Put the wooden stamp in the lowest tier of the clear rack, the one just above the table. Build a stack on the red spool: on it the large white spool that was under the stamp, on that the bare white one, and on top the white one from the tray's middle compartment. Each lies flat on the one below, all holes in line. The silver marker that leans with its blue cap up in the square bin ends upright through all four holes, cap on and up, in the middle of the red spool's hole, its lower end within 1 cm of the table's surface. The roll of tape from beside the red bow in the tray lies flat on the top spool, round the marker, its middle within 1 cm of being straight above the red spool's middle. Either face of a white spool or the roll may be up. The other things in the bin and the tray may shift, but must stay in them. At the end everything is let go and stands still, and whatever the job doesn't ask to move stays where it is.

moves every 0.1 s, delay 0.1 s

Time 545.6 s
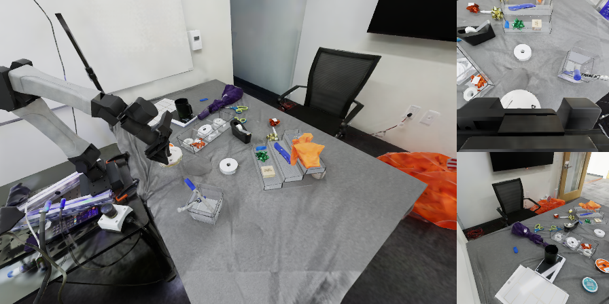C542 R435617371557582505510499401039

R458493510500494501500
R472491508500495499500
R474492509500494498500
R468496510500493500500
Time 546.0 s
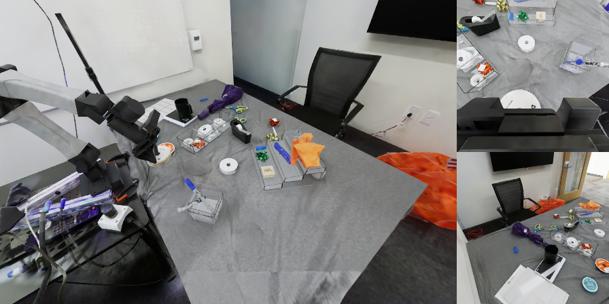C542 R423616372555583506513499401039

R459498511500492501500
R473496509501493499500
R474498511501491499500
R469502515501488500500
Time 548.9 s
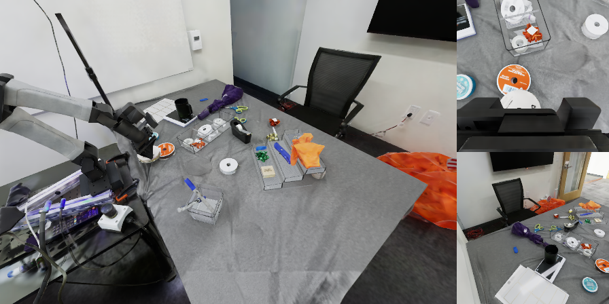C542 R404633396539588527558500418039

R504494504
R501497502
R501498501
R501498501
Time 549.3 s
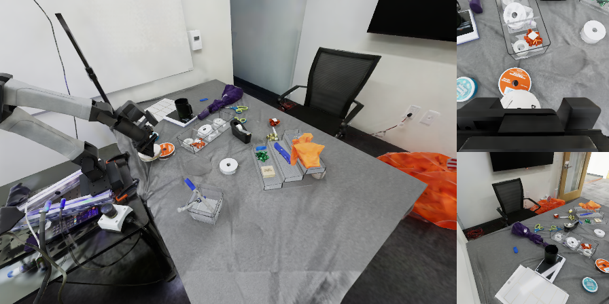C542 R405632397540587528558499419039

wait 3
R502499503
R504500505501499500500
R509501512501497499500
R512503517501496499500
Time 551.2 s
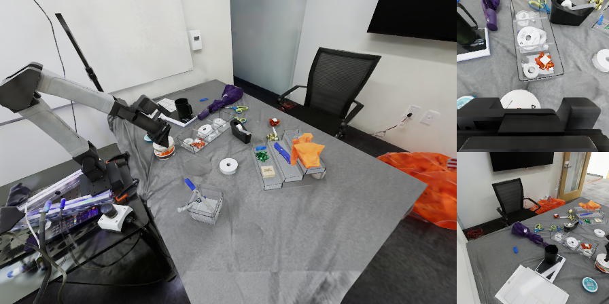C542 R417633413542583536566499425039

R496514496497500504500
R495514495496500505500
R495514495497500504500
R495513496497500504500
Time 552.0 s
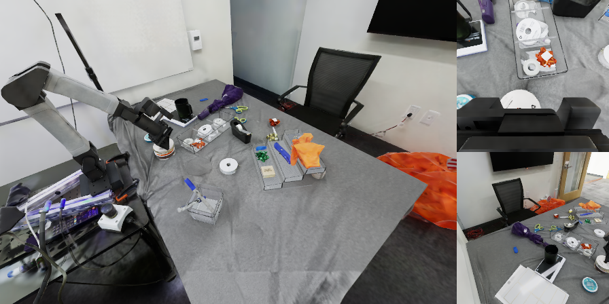C542 R417636413539586534567500425039

R496508496498500503500
R497507497
R498504497
R498503498
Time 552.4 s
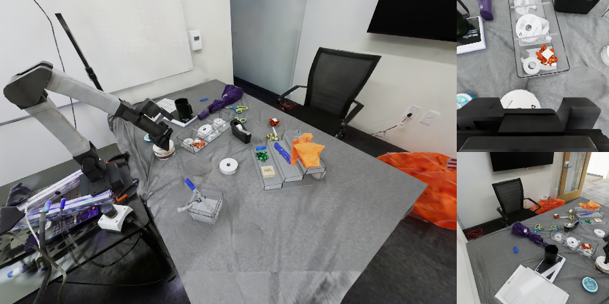C542 R416638413537587533567500426039

R499502498
R499502498
R499501499
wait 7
R499500500500500500514
R500500500500500500507
hold
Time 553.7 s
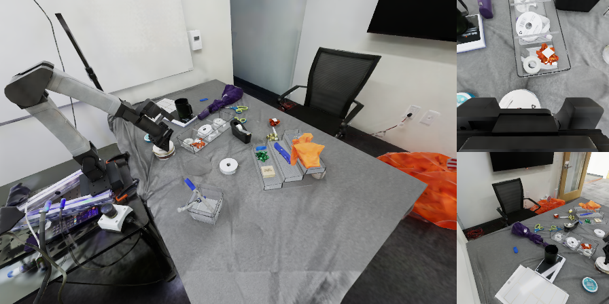C542 R416638413536587533567500426048

hold
R501497501501500499500
R502494501501500498500
R504486503503500495500
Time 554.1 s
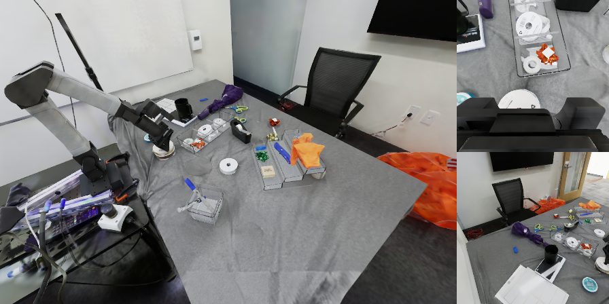C542 R416638413536587533567500426047

R507477505505500492500
R509468506507500489500
R510464506508500488500
R511464504508502488500
R513464502508502489500
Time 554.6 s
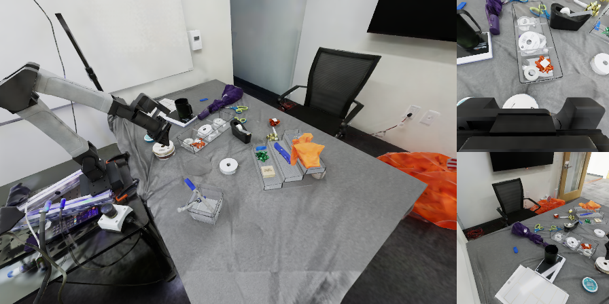C542 R418630414544581539567499426047

R523470495505507492500
R534475488503511494500
R532480490502510496500
R534489488500510499500
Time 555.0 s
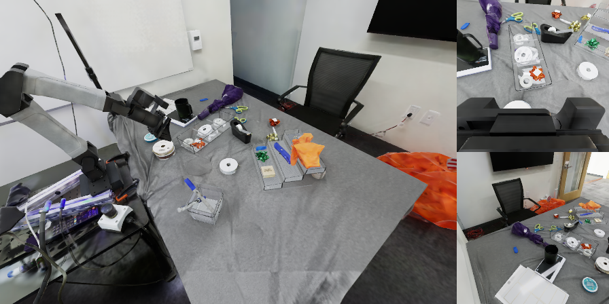C542 R425622413552575540562498422047

R535496484499512502500
R542497480499514502500
R531495487499510500500
R532494487499510500500
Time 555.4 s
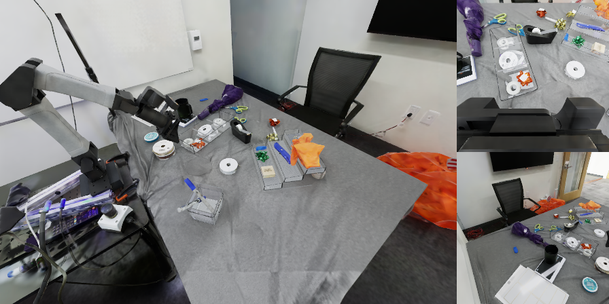C542 R435622408554578532553498415046

R535495485499511502500
R543496480499513502500
R532496486500510501500
R531497486500509501500
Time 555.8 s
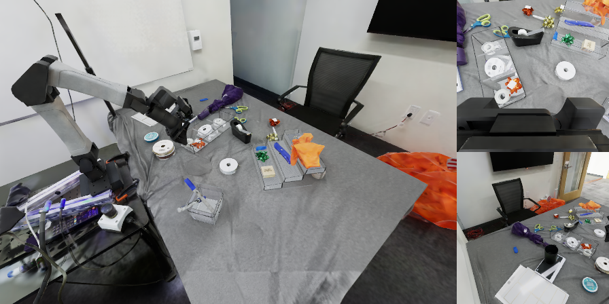C542 R446622403554580526545499411046

R534498484499510502500
R543498480499512502500
R532498485499509501500
R532498485499509501500
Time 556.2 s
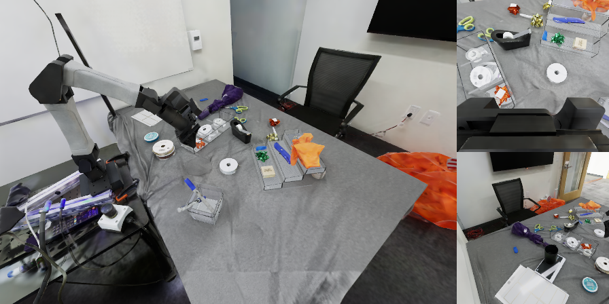C542 R456622399552582521538500407046

R534499483499509502500
R543501479499511502500
R531501482499509501500
R531502483499509501500
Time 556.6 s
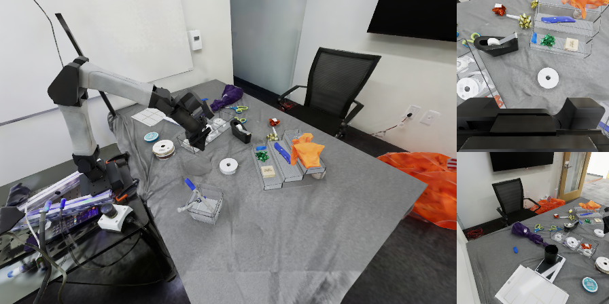C542 R466623394550585517531501405046

R533503483499508502500
R539504481499509501500
R529504483499508501500
R523505486499507501500
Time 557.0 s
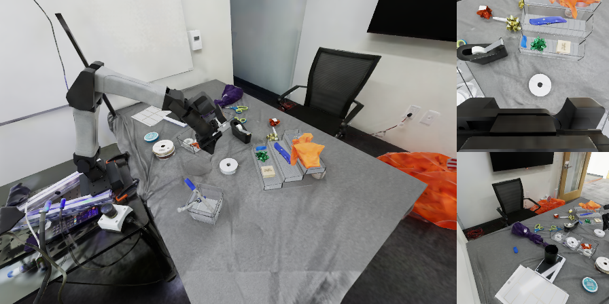C542 R476625390548586514525501403046

R521504489499506500500
R522505489499505499500
R518505487498505500500
R515505488498505500500
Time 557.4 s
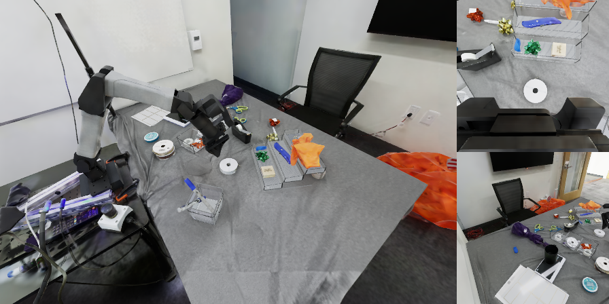C542 R482626388548587512522502402046

R513504489498505500500
R510502491499504500500
R510503492499504499500
R510504491499504499500
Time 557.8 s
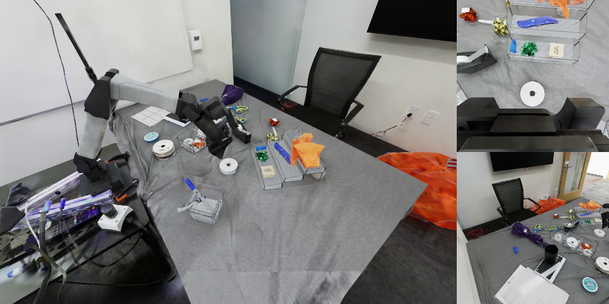C542 R484628386547588511520501402046

R511505492499504499500
R511505492499504499500
R509503492499504499500
R507501493499504499500
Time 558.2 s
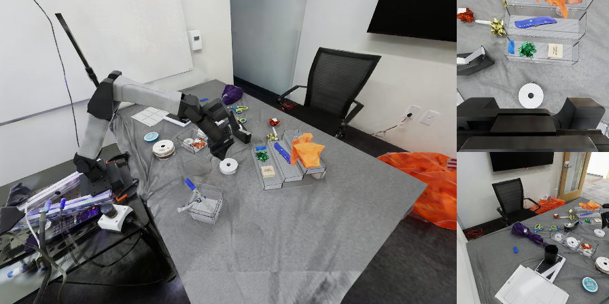C542 R486629385547588510519501402046

R506500494499503499500
R506500494499503499500
R505501494499503499500
R504501494499503500500
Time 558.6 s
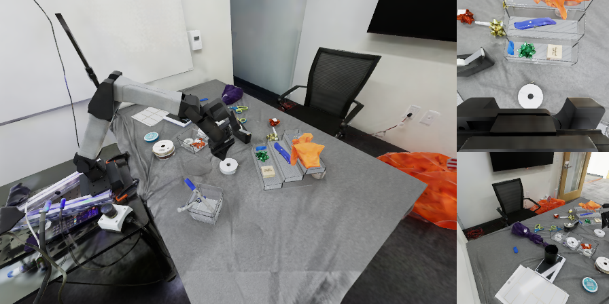C542 R487629385548587510519501402046

R503502495499503500500
R502501496
R501500498
hold
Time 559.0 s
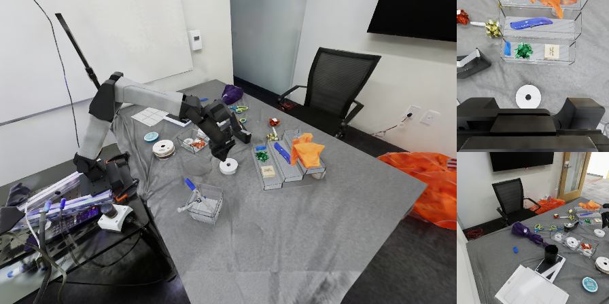C542 R487629384548587508517500401046

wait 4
R502504500
R504507499
R509515498500501498500
R514521497
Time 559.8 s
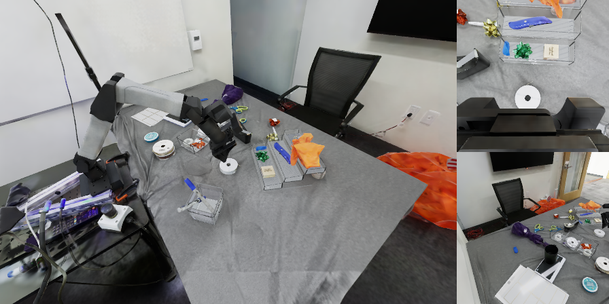C542 R489630383548587508516500401046

R512525496
R508526496500501500500
R508520497
R505513499
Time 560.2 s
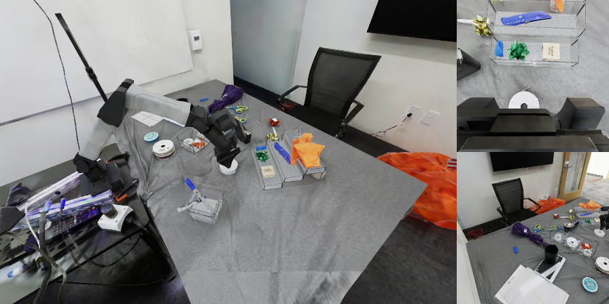C542 R492639382550587507515500401046

R503510499
R502509500
R500509500
R497511500500500502500
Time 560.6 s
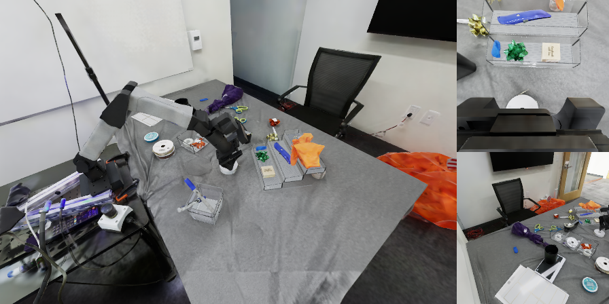C542 R494641382551586507514500401046

R495512500500500503500
R496511500
R496509500
R497506500
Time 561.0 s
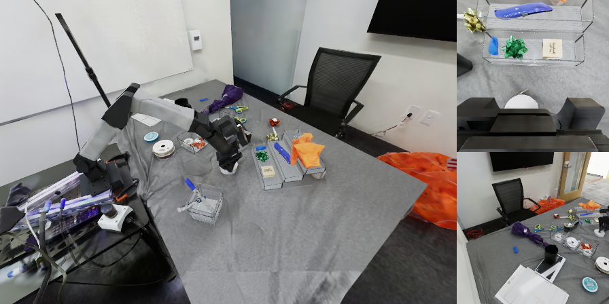C542 R494644382549587507514500401046

R497505500
R497505500
R497505500
R497505500
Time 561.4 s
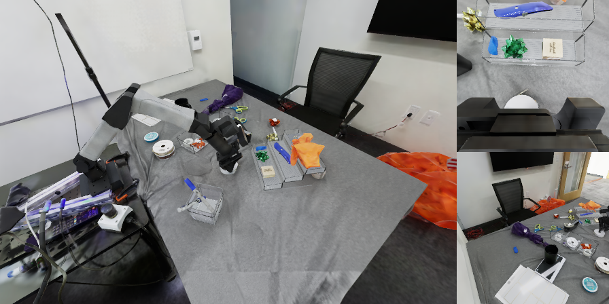C542 R494644382550586507514500401046

R496505500
R496505500
R495505500
R495505500
R497503500
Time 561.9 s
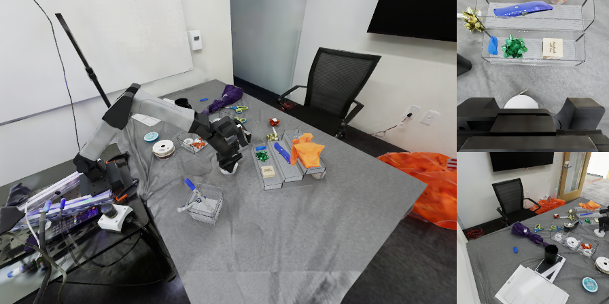C542 R494645382550587507514500401046

R498502500
hold
hold
hold
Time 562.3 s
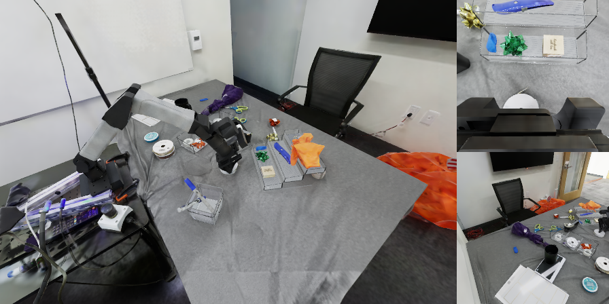C542 R493646382549587507514500401046

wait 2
R500499500500500501495
R501499500500500501495
R501499500500500500493
R503498500500500500493
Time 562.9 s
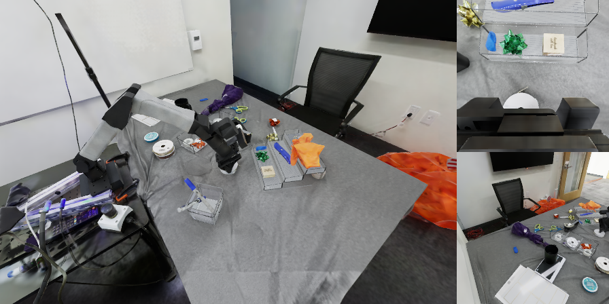C542 R492646381548587507514500401039

R503497500500500500493
R503497500500500499493
R503497500500500499495
R502497500500500499495
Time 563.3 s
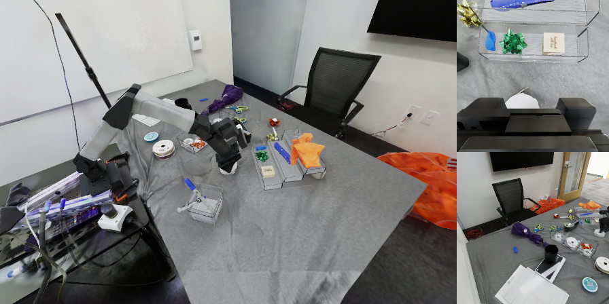C542 R492646381547588507514500401033

R503495500500500499507
R503494500
R504489501500500497500
R504486501500500497500
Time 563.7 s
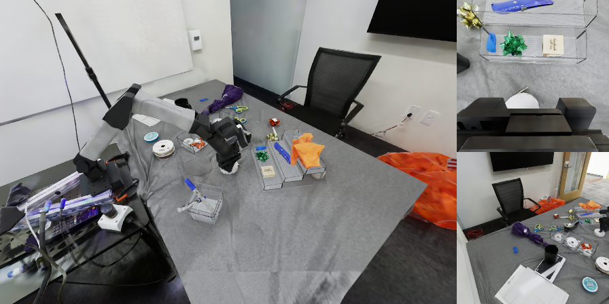C542 R493645381548587507514500401033

R505479501500500495500
R507471501500500493500
R508461501501500492500
R510451501501500490500
R512439502501500487500
R512431502501500485500
R501430503501499486500
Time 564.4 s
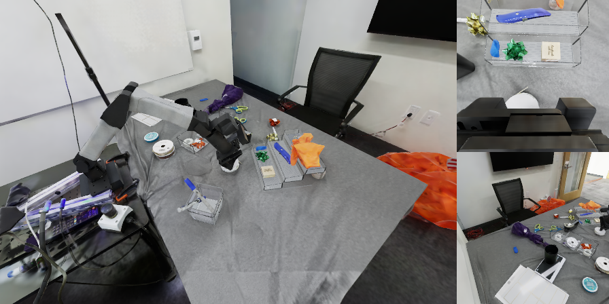C542 R495640382552585507514500401033

R488436503501498488500
R471452504500498493500
R460467505500497497500
R455477505
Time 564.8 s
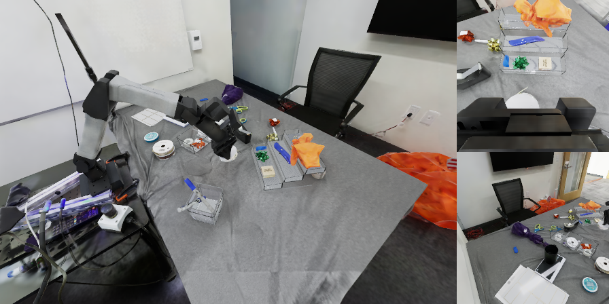C542 R491625381559580508514500401033

R453481505500497499500
R453480505500497499500
R453479506500496498500
R467480507500496497500
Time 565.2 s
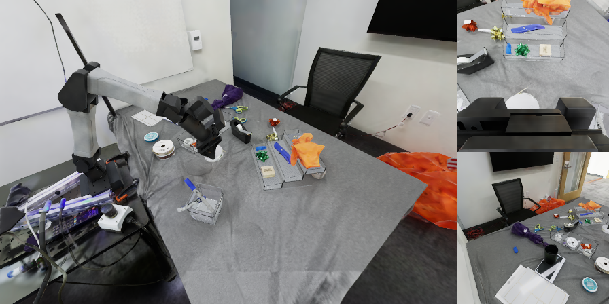C542 R476623380556582508514500401033

R466483507500496497500
R461486506500496498500
R451488505499496500500
R464487506499496498500
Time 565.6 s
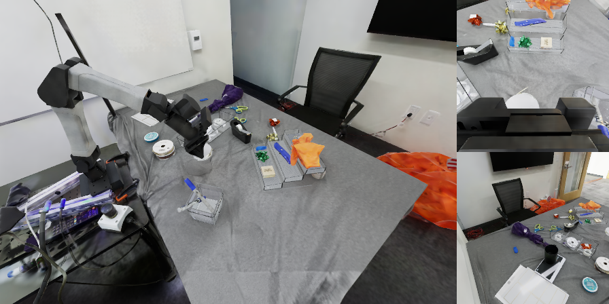C542 R465621380556583508515500401033

R464488505500495498500
R458491504500495499500
R451493504499495500500
R462492505500495499500
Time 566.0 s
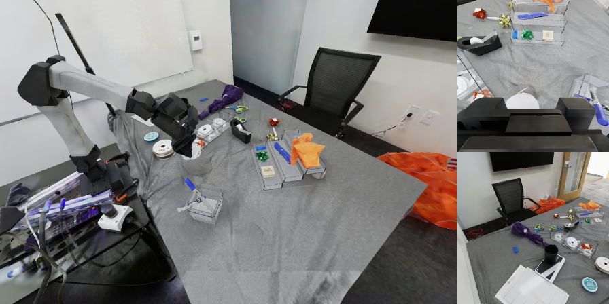C542 R454619380555583509517500401033

R462493506500495499500
R457496504500494500500
R450498505499494501500
R462497506500494500500
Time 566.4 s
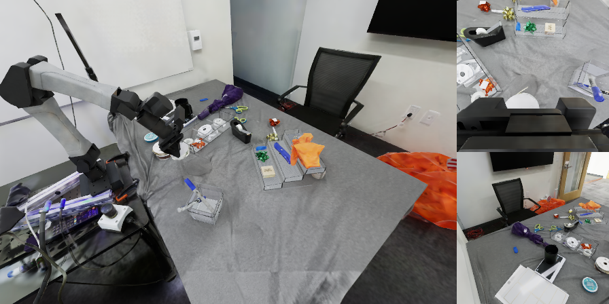C542 R442618380554584510519500402033

R462498506500493500500
R457501505500493501500
R449502506500492501500
R462501507500493500500
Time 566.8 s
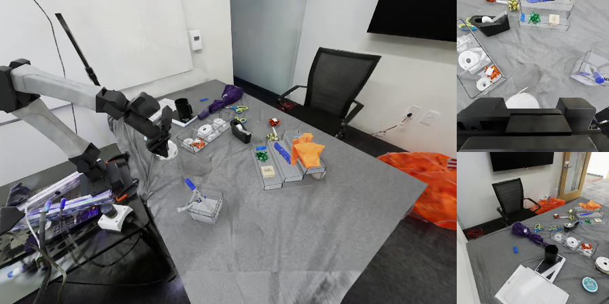C542 R430618380552585511522499402033

R463502508500491500500
R458505509500490501500
R450506509500488502500
R463504508500490500500
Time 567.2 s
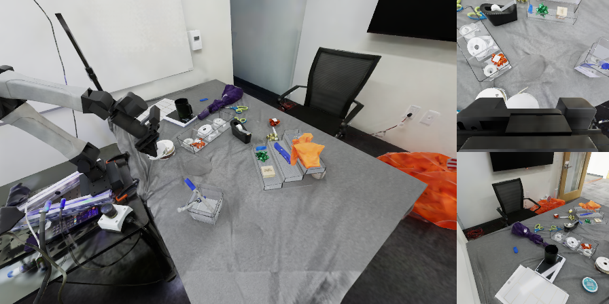C542 R418618382549586514528499404033

R466506512500488500500
R462510516500484501500
R459512516500484502500
R469514524500481501500
